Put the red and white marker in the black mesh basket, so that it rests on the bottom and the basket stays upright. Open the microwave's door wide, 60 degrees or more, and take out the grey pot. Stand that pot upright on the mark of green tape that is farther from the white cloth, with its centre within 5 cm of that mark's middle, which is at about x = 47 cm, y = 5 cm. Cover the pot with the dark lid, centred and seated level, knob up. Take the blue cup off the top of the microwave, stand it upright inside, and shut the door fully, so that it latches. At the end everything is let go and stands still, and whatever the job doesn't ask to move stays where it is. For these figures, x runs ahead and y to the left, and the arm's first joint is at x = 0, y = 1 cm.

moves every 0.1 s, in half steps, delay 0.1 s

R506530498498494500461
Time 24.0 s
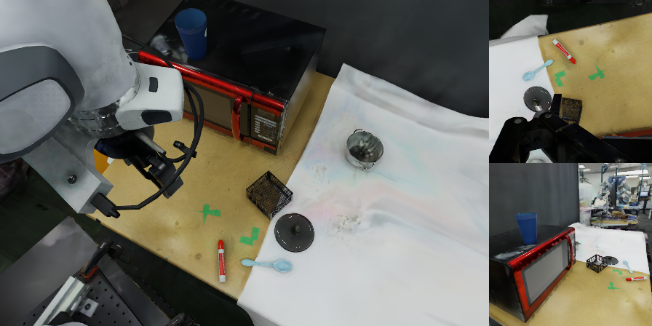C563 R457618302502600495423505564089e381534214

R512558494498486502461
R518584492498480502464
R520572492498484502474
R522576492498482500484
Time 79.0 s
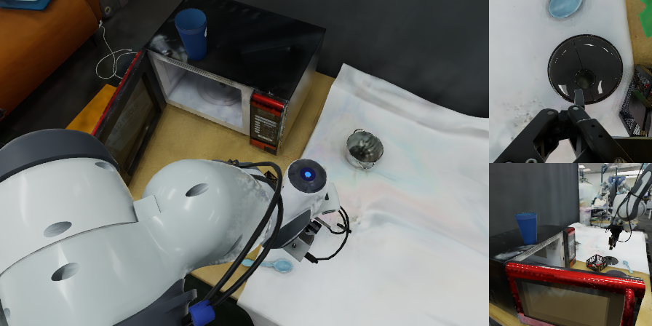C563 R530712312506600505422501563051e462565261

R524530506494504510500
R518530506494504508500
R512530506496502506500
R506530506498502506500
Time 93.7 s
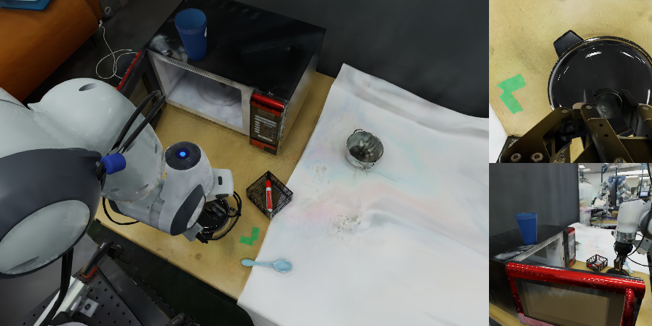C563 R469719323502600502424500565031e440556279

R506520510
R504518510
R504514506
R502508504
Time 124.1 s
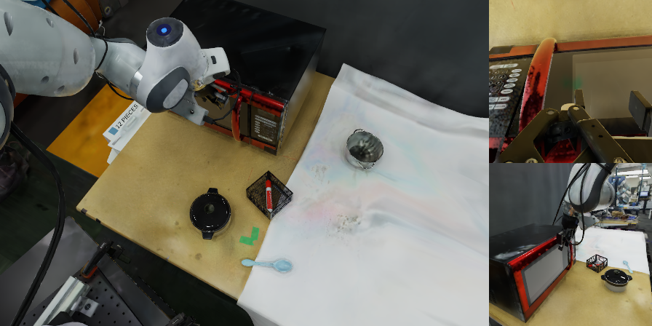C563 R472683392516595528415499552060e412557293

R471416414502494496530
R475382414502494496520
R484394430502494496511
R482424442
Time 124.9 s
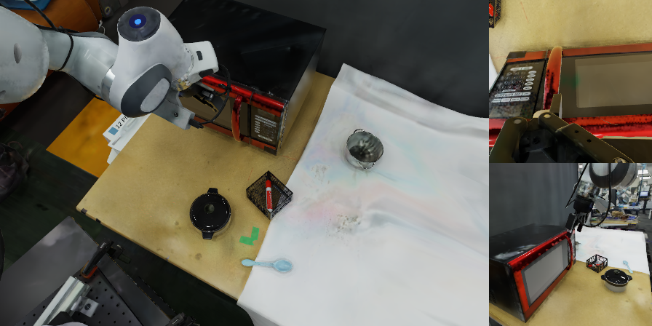C563 R468667381516594529414499551090e408544280

R496490484
R498488490
R500488496
R502494500
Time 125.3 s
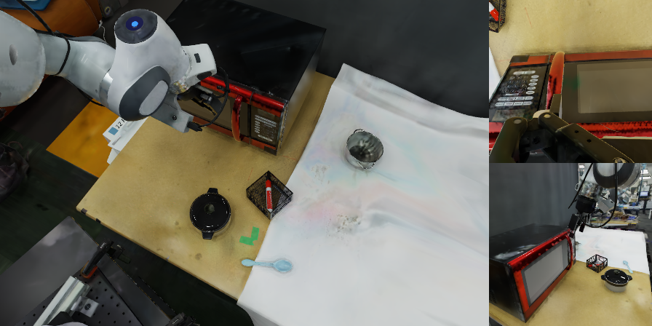C563 R467667378516594528413500550090e408543278

R502498502
R502502504
R502504504
R502504504
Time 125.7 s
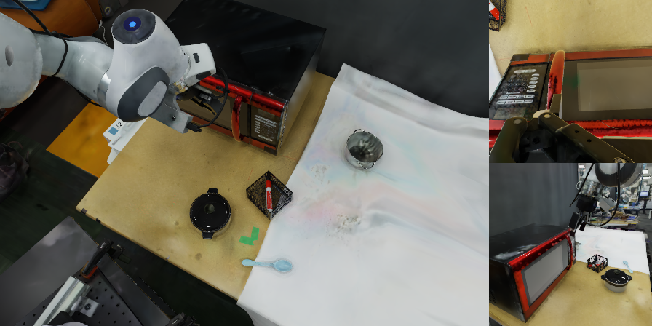C563 R467666378517594529413500550090e408542277

R502504504
R502504504
R502504504
R502504504
R502504504
R502504504
R502504504
R502502504
R502502504
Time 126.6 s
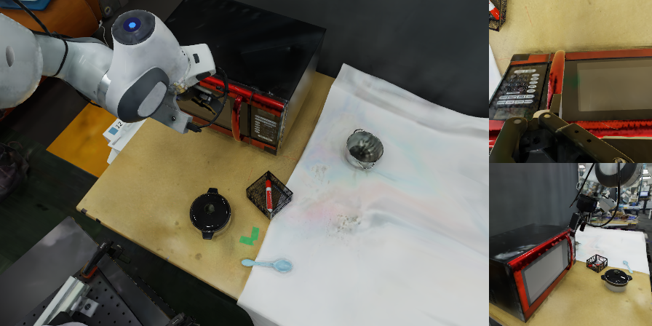C563 R468667378517594529413500550090e408542277

R502500504
R502498504
R502498504
hold
hold
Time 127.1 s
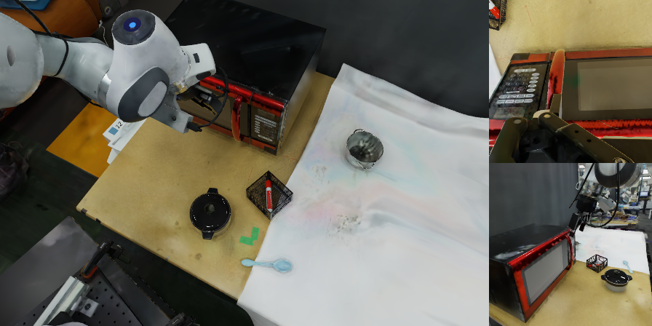C563 R468667378517594529413500550090e408542278

hold
hold
hold
hold
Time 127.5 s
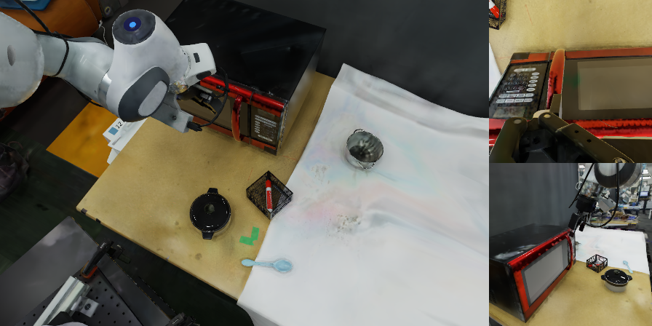C563 R468667379517594529413500550090e408542278

hold
hold
hold
hold
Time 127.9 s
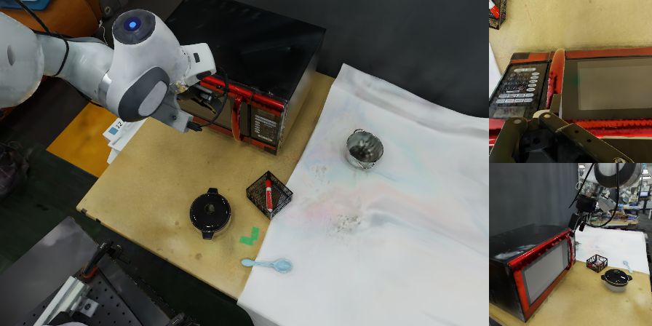C563 R468667379517594529413500550090e408542278

hold
hold
hold
hold
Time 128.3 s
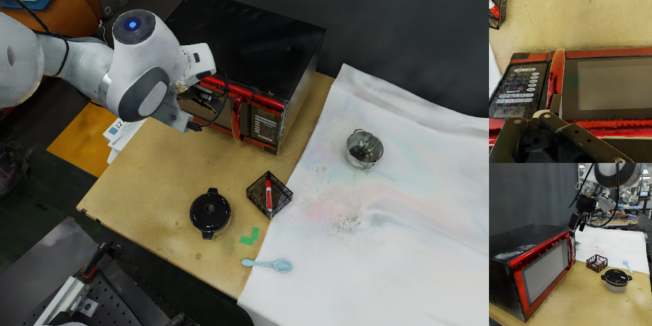C563 R468667378517594529413500550090e408542278

done
